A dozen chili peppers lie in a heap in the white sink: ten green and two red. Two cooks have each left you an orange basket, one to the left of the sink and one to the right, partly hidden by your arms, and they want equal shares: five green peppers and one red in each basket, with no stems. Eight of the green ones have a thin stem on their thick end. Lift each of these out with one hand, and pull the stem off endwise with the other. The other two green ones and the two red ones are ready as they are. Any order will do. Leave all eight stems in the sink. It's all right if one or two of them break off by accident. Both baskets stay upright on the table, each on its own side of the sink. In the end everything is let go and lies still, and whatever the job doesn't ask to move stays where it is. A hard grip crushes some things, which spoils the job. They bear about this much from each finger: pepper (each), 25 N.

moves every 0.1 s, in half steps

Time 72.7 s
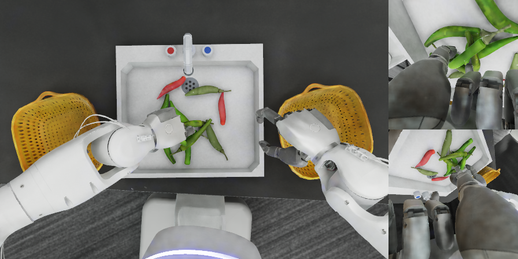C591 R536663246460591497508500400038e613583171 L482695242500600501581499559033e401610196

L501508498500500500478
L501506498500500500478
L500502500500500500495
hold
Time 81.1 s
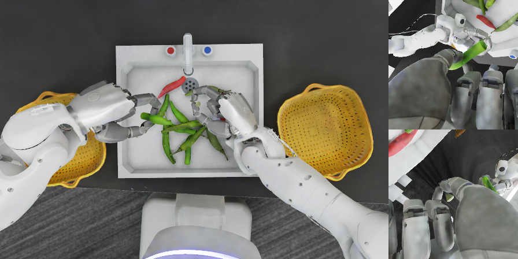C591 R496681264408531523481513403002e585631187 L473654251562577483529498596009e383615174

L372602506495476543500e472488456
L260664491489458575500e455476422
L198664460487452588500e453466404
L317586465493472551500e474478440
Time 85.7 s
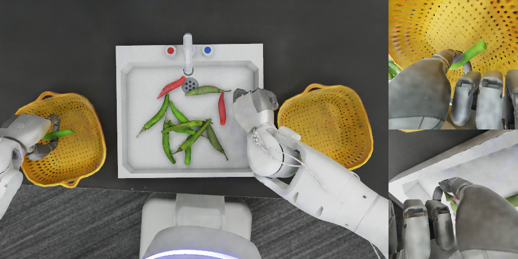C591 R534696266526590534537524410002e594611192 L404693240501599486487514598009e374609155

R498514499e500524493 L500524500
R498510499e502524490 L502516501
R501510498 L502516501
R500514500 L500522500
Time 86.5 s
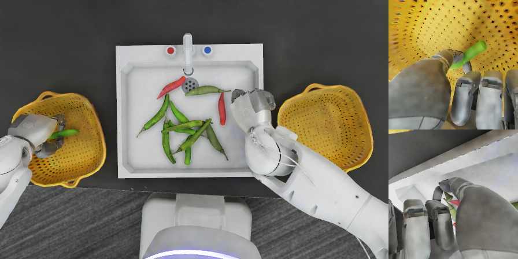C591 R534700267526590535537524410002e593616190 L404701240501599486487514598009e375612157

R501512498 L501516498
R501514498 L500524500
R498510499 L502516501
R500502500500500500537 L502504501500500500529
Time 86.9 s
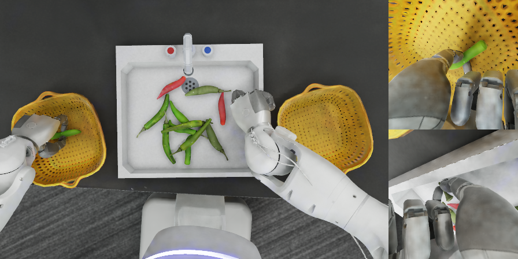C591 R534702266526590534537523410011e593618190 L404705240501599486487514598015e375613158

R500500500500500500537 L500500500500500500529
R500500500500500500518 L500500500500500500516
hold
hold
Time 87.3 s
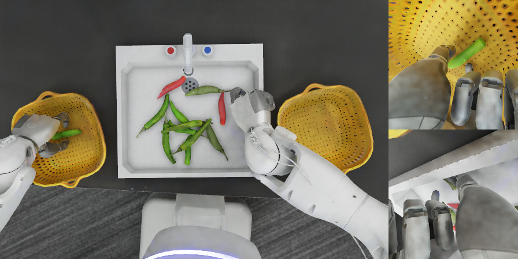C591 R534702266526590534537523410036e594618189 L404705240501599486487514598036e375613158

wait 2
R501472496497502505500 L512472501502502497500
R501444491493504510500 L525444503503504492500
R509438484490506518500e541484470 L547438506505506486500
R508442474486508524500e545486460 L568440508507508483500
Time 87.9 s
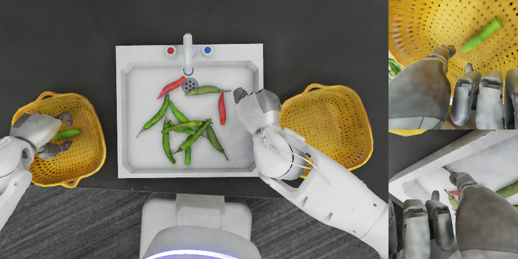C591 R534692263517594528532522408036e599614185 L413694241508599489492512599036e374610156

R512448469484510526500 L576444509508510481500
R511446471487508525500 L578448511508510481500
R513448470486508524500 L579448509509510480500
R511448471486508524500 L581448510509512480500
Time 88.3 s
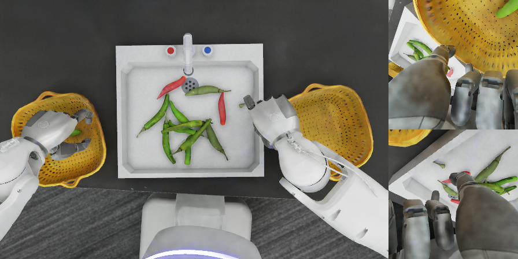C591 R536680257500599517522516404036e608609177 L430683243522597494501506600036e375610157

R511448471486508524500 L581448510507512480500
R511450471486508524500 L584448510507510480500
R511456474488506521500 L572456509507508483500
R509460477489504519500 L562462509508508486500
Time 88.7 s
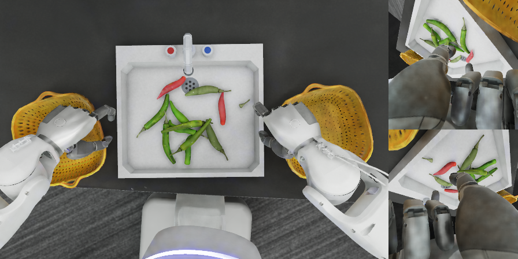C591 R538671250484598507515510402036e613605170 L446673245534594497508500600036e376611160

R504478488495504511500 L535478505504504491500
R502496497 L509494501
hold
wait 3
L505504506e503504507
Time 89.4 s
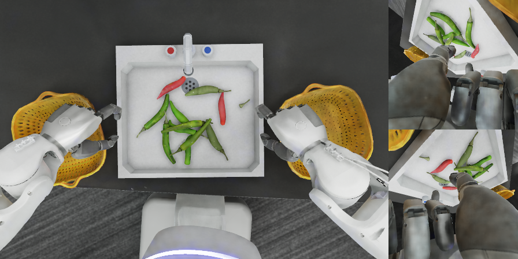C591 R538669249481598506514509401036e614604168 L449671246537593498509499600036e377612162

L520516524503498500500e512514525
L541532543504494498500e526528547
L562548558504492498500e540540565
L582558564506490499500e557550576
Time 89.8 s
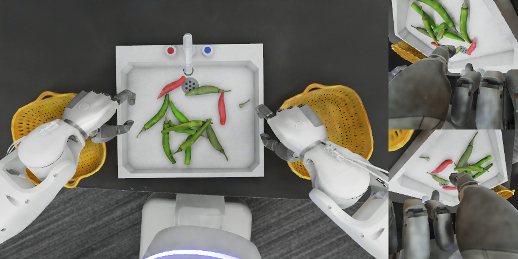C591 R538669249481598506514509401036e614604168 L458679256538592503504496600036e383618172

L600562563506488499500e572554579
L615566559506488499500e586554580
L625562548506490499500e595550574
L626554537506490499500e599546561
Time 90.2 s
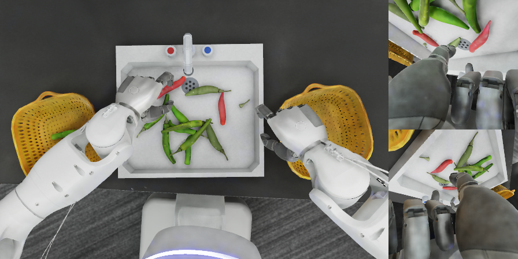C591 R538669249481598506514509401036e614604168 L482693268538592510494491599036e401629188

L619542525506492499500e596538548
L603530513506492499500e584528534
L580522507504494501500e566520524
L549512503e540512513
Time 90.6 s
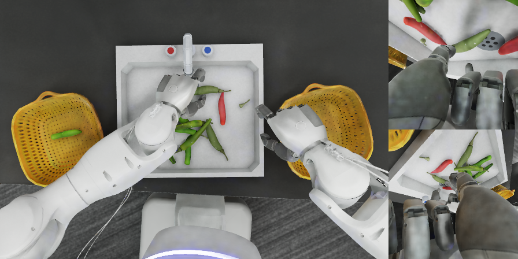C591 R538669249481598506514509401036e614604168 L501699271537592515489488599036e416635195

L519504501e515504503
hold
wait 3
L500502500
L500506500
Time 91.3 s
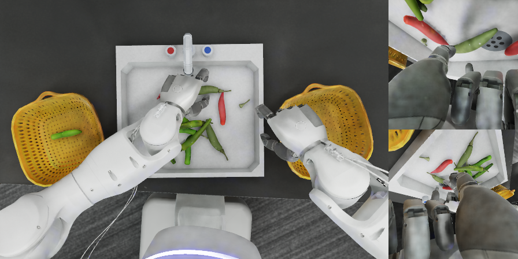C591 R538669249481598506514509401036e614604168 L502700272537592516489488599036e418635195

L501508498501498498500
L501508498
L500506500
L500506500
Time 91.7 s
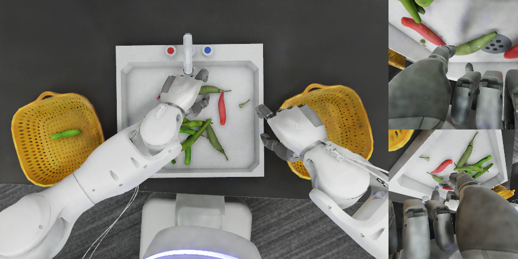C591 R538669249481598506514509401036e614604168 L502701272537591517488487598036e419636195

L501508498
L501508498
L501508498
L500506500500498500500
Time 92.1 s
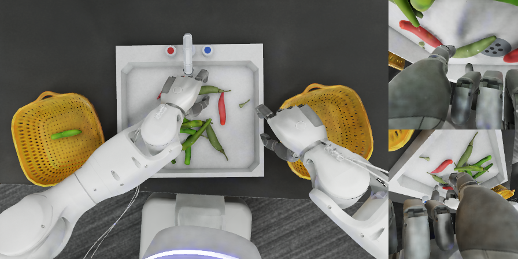C591 R538669249481598506514509401036e614604168 L502703271537591517487487598036e419637195

L502506501
L500506500
L501506498
L501506498
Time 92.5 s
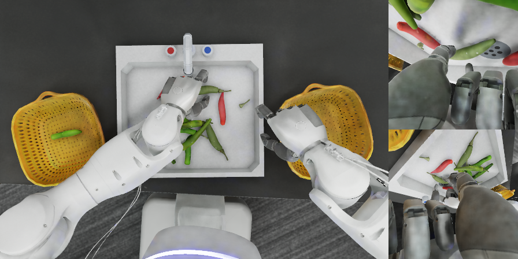C591 R538669249481598506514509401036e614604168 L502704272537591517486487598036e420637195

L501506498
L500506500
L500506500
L501506498
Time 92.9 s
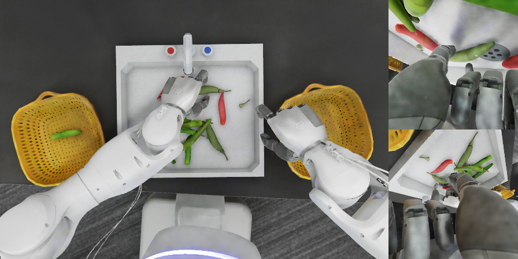C591 R538669249481598506514509401036e614604168 L502705272537591517486487598036e420638195

L501506498
L501506498
L500504500
hold
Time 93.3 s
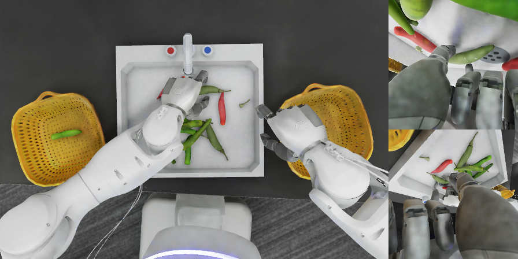C591 R538669249481598506514509401036e614604168 L502706272537591517486487598036e421638195

hold
hold
L501502498500500500480
L501504498500500500480
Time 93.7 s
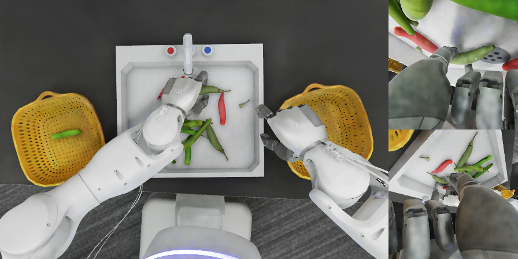C591 R538669249481598506514509401036e614604168 L503706271537591517487487598022e421638195

L500504500500500500494
hold
L498482499499502502500
L497464498
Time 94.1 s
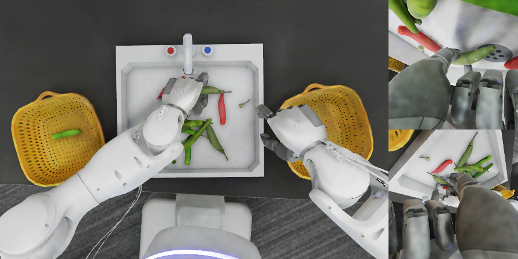C591 R538669249481598506514509401036e614604168 L503704271537591516488488598017e419636195

L473446493494504508500
L453436484491510513500
L437434483490512515500
L431436481489512516500
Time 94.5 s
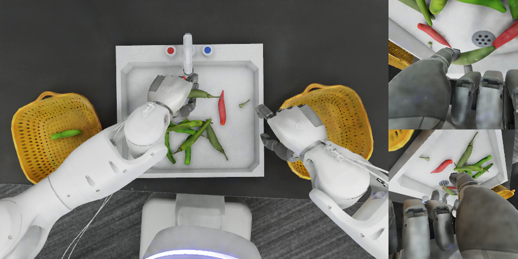C591 R538669249481598506514509401036e614604168 L493690267529595507497494600017e409628194

L437442483490510515500
L445450484492510511500
L470474491495506507500
L491494499
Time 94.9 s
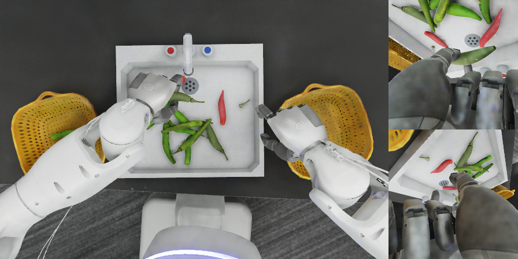C591 R538669249481598506514509401036e614604169 L484682265523597501502499600017e402622193

hold
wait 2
R488502506499500504500e494504508
R458514522498506513500e481514531
R422526535497512522500e463526557
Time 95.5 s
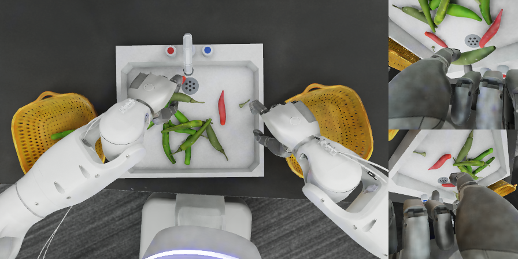C591 R532671253474596506509508401036e611606173 L484682265523597501502499600017e402622193

R397534543494518525500e444532573
R386542545494522525500e429534580
R384544541494524523500e419530578
R395538532492522519500e423524565
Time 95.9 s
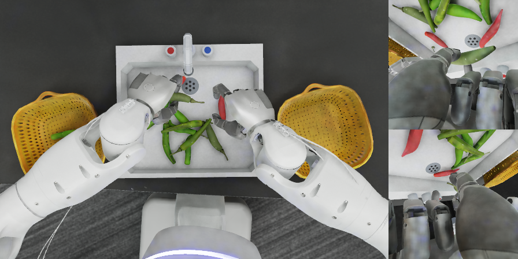C591 R509681262458591507490504401036e597612188 L484682265522597501502499600017e402622193

R417530520494518513500e434518549
R450518512498512506500e459510527
R481506503e483502510
hold
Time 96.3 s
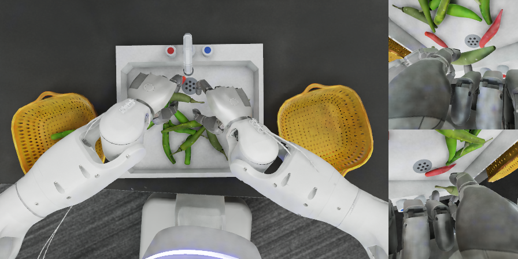C591 R500684264455589509483501401036e589615194 L484682265522597501502499600017e402622193

hold
hold
hold
R502500501500500500477
R502500501500500500477
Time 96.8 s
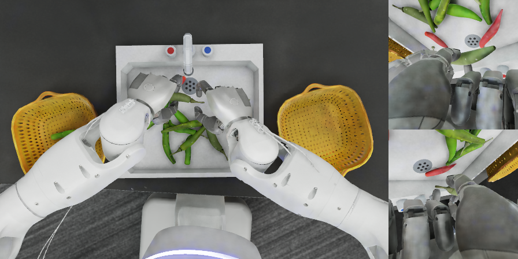C591 R500684264455589509483501401018e589615194 L484682265522597501502499600017e402622193

R500500500500498500485
R500500500500498500493
hold
R500500500500500500506
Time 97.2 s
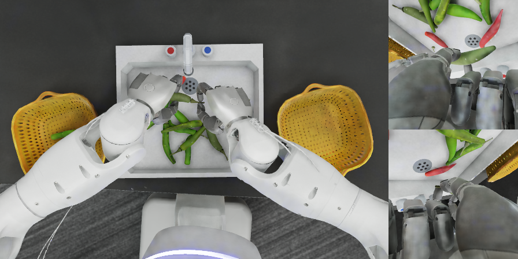C591 R500684264455589509483501401002e589614194 L484682264523597501502499600017e402622193

R500500500500500500506
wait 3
R503500500
R506500499
R506500499
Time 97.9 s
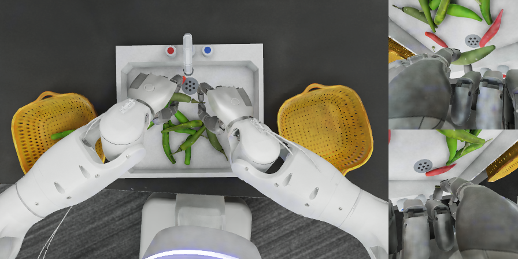C591 R501684264455589509483501401002e589614194 L484682264523597501502499600017e402622193

R506502499
R508502499e502484504 L497500500
R507500497e501482506 L494500501
R504496501 L492500501
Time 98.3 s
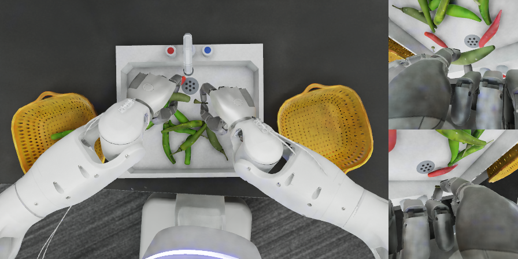C591 R503684264455589509483501401002e590612194 L483682265523597501502499600017e402622193

R506500499 L492500501
R506500499 L493498503
R506500499 L494498501
R504500498 L496500499
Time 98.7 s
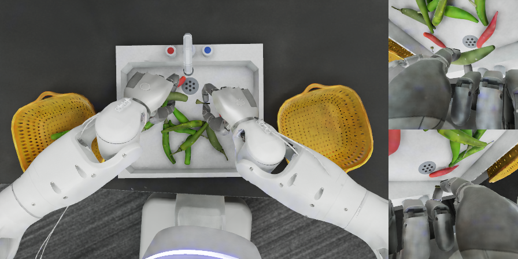C591 R504684263455589509483501401002e591612194 L482682265522597501502499600017e401621192

hold
hold
hold
L497500500e498498499
L491498503503502502500e496490499
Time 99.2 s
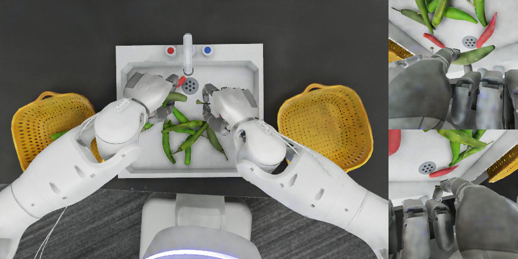C591 R504684263455589509483501401002e591612194 L481682265522598501503499600017e400620192

L478496507505504506500e490480500
L465496508508506510500e484472499
L455496508509506511500e481464496
L443496509511506512500e476456493
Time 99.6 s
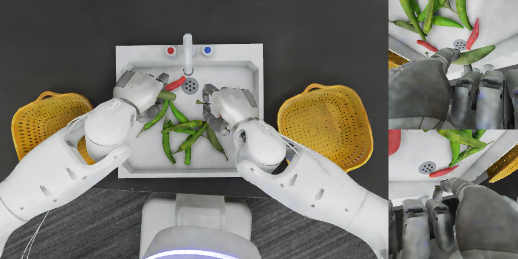C591 R504684263455589509483501401002e591612194 L473681266515599506508493599017e397614191

L430494510511508515500e472450488
L417492508510508517500e471446482
L407492504509508516500e468446475
L399492498509506516500e466446469
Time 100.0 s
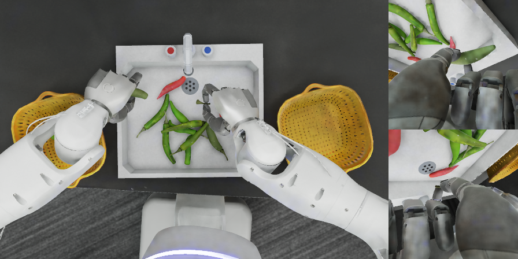C591 R504684263455589509483501401002e591612194 L455680267503599512515488598017e390603187

L394490492507506515500e468448463
L389492484505506513500e465450456
L391494475503504509500e467456450
L396496467501502506500e469462447
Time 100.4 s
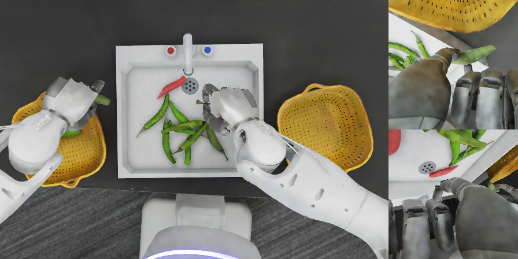C591 R504684263455589509483501401002e591612194 L431679262495599515520487597017e383593178

L404498460499502504500e470470445
L414504452e472478442
L430508446498502496500e474488443
L445512442497504493500e477494442
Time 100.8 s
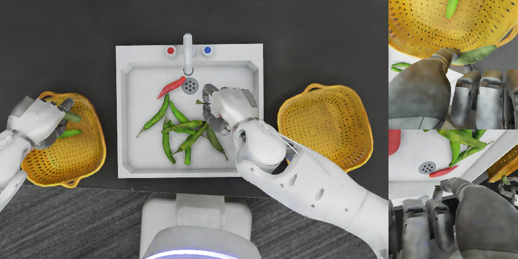C591 R504684263455589509483501401002e591612194 L414681251495599513523488597017e378589166

L461512444496504492500e481502447
L475516446495504489500e484506453
L488518448496506488500e487510456
L499516453498506489500e489514463
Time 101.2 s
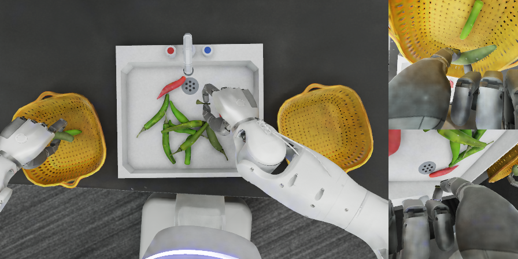C591 R504684263455589509483501401002e591612194 L410685239503599510526490596017e374590156

L505516457499506487500e491514467
L511514466498506489500e493514475
L512510472499504492500e494514481
L509508480500504493500e496510485
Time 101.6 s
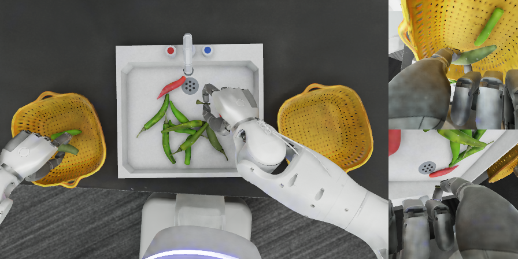C591 R504684263455589509483501401002e591612194 L412688232510599508529489595017e373593151

L507504490e497506493
L502500497e500502497
L502498501
hold
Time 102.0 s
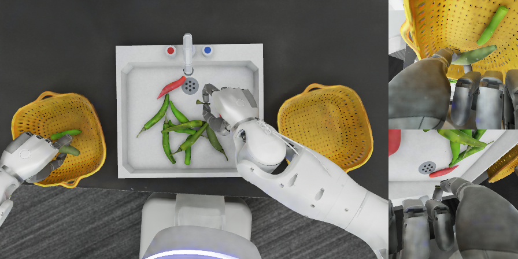C591 R504684263455589509483501401002e591612194 L412688231512599509529488595017e373594150

hold
hold
R498510503499494494500 L500510500
R495522507499486492500 L500518500
R491524509500484490500 L500522497
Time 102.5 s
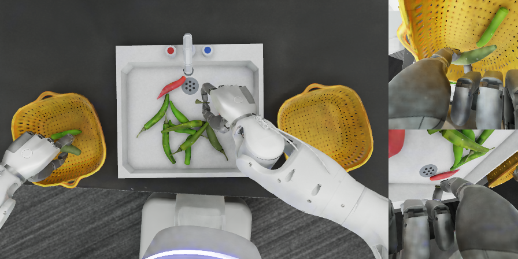C591 R503687264458591506490501401002e589612195 L412690231511599509529488595017e372596150

R494526508501484488500 L500522497
R493524507501482491500 L501522496
R493526507501484491500 L501520498
R493526507501484488500 L500520500
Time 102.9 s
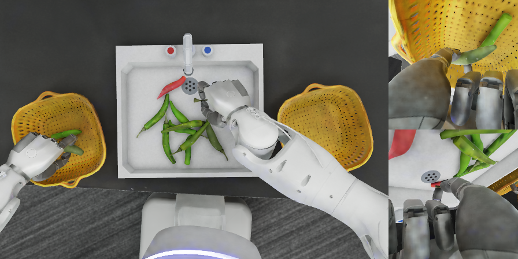C591 R502693266465594502502503400002e584613198 L412695231512599508529488595017e373596153

R493524507501484488500 L500520500
R493524507500484490500 L500520500
R493526507500484490500 L500520500
R493524507501484488500 L500520500
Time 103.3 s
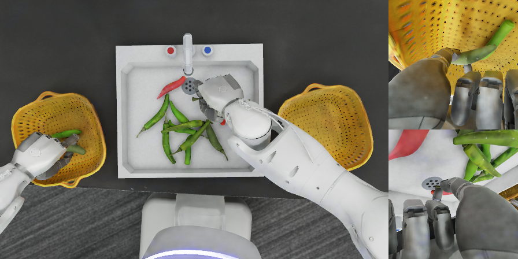C591 R501698268473596498515502401002e578613201 L412699231512599508529489595017e374595159

R493524507501484488500 L500520500
R493524507500484490500 L500520500
R493526507500484490500 L500520500
R495514504502490494536 L500510500498500499521
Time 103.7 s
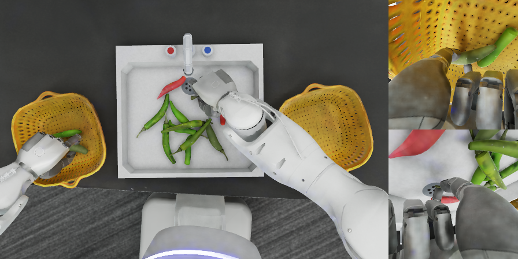C591 R500703269480598496526501403010e572614203 L412703231512599508529489595022e376595163

R496504499501496498536 L502502501498500499521
R500500500500500500516 L502500501500500500510
hold
hold
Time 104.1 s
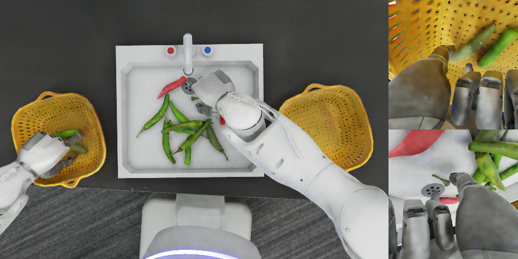C591 R499704269481598496527501404035e573614203 L412703231512599508529489595036e376595163

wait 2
R511472495499502502500 L509472504500498497500
R519446491498504503500 L519446508498496496500
R545440485499508504500 L538440519496494492500
R562442470499510509500 L558442526495492487500
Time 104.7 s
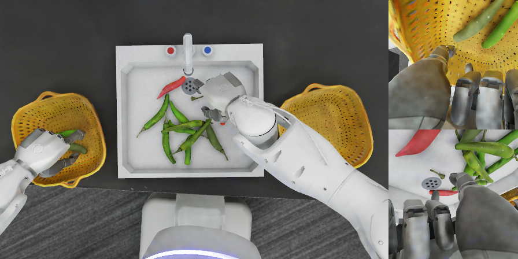C591 R505693265477597495523501403035e582608200 L419693233517598506525490596036e375593159

R572446467499510509500 L565444529493492485500
R573448468499510509500 L564450527492492487500
R572450470499512509500 L565452526492490487500
R572452470499512509500 L567452527492490487500
